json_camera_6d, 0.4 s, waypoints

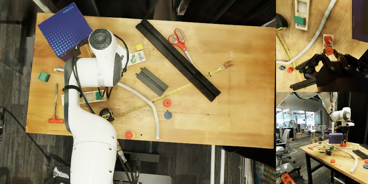R -109 -136 962, -1 6 100, -30 -95 6, 35. Camera 1023, 0 -7 -100
{"arm": {"position": [-0.109, -0.136, 0.962], "rotation": [-0.953, 0.303, -0.025, -0.304, -0.951, 0.059], "gripper": 0.035}}

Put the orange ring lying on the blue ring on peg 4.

{"arm": {"position": [-0.109, -0.138, 0.967], "rotation": [-0.952, 0.304, -0.023, -0.305, -0.951, 0.059], "gripper": 0.000}}
